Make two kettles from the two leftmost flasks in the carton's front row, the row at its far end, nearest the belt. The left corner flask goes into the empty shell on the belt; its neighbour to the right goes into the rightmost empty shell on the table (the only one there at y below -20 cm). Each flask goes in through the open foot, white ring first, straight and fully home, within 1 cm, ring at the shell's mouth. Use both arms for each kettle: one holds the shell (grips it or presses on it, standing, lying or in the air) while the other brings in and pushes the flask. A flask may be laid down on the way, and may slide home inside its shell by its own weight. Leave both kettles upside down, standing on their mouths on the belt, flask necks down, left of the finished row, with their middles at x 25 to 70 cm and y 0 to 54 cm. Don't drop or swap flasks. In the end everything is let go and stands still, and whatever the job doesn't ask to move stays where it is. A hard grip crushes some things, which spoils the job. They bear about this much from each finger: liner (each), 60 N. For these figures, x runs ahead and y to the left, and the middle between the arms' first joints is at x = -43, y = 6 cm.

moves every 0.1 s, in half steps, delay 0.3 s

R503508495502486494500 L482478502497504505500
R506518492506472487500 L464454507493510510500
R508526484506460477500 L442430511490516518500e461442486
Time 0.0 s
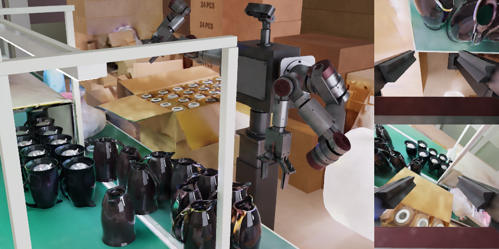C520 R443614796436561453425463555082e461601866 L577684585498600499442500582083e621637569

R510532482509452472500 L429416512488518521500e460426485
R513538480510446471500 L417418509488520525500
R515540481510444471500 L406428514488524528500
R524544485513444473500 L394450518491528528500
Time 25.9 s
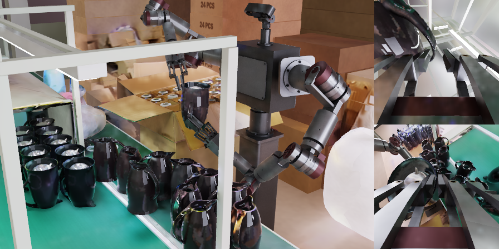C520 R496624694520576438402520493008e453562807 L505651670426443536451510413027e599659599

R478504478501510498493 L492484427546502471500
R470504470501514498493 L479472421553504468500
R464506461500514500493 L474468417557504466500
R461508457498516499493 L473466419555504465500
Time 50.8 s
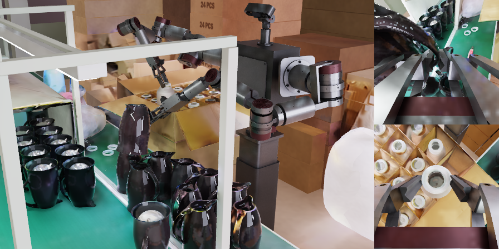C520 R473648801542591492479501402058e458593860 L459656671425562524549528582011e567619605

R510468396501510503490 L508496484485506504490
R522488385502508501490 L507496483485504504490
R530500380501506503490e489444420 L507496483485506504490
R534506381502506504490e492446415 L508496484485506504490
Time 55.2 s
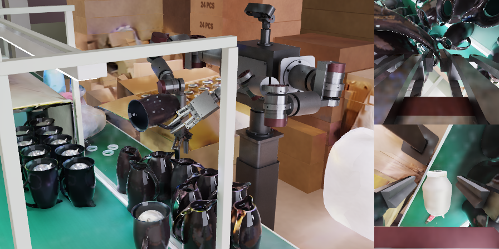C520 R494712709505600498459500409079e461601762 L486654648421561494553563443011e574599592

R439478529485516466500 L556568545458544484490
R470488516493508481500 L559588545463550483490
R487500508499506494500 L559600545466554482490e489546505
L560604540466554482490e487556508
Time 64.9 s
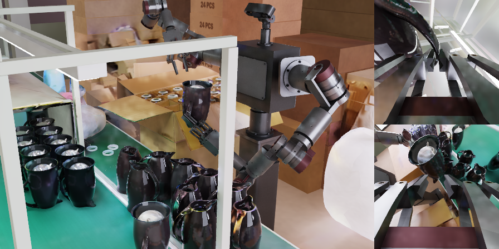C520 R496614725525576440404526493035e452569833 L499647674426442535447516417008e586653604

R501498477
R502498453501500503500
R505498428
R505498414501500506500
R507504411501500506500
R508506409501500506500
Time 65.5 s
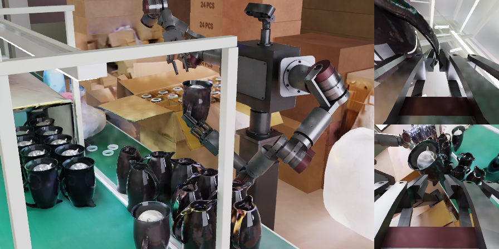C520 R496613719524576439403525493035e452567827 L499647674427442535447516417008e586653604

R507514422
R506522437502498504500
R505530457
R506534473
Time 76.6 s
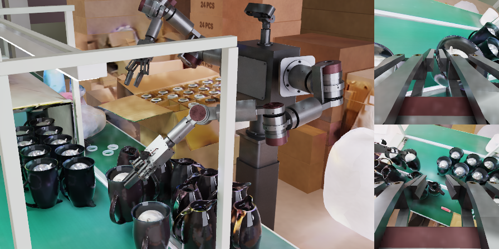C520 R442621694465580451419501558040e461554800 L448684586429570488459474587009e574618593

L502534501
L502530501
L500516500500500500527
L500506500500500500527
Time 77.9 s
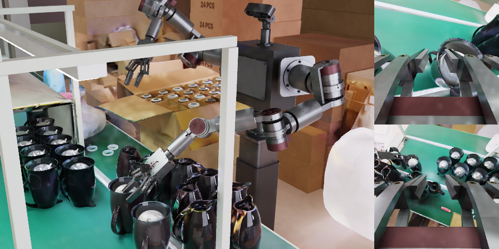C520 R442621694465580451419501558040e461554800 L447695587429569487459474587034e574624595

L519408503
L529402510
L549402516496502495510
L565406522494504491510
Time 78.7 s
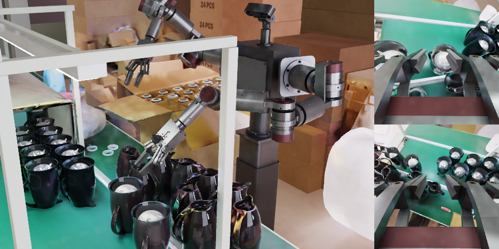C520 R442621694465580451419501558040e461554800 L461668591434574487459479589045e581610584

L581450519490510476515
L566456513491508482508
L533474508494504491505
L508490503
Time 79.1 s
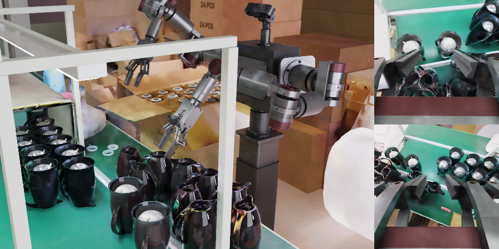C520 R442621694465580451419501558040e461554800 L481656595448584484463495593068e582599582

hold
hold
hold
hold
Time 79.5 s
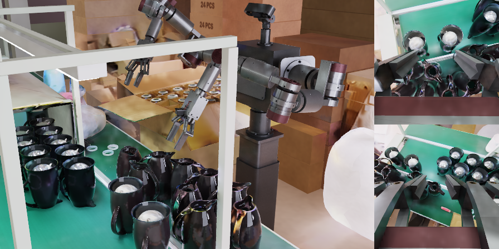C520 R442621694465580451419501558040e461554800 L488651596453586482465500594073e582594583

hold
hold
hold
hold
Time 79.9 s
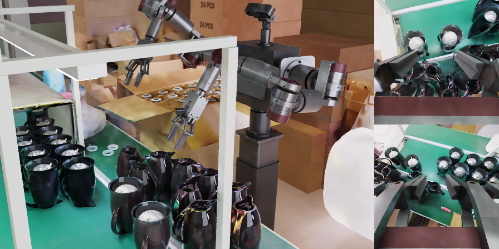C520 R442621694465580451419501558040e461554800 L488651596453586482465500594073e582594583

hold
hold
hold
hold
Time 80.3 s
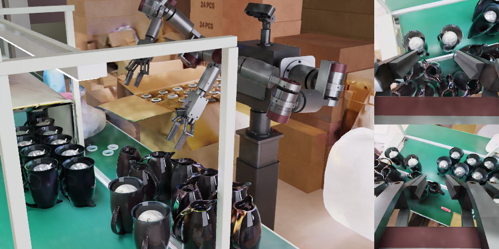C520 R442621694465580451419501558040e461554800 L488651596453586482465500594073e582594583

hold
hold
hold
hold
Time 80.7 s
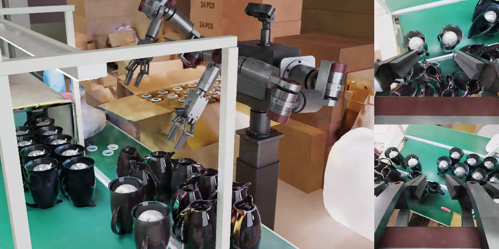C520 R442621694465580451419501558040e461554800 L488651596453586482465500594073e582594583

done
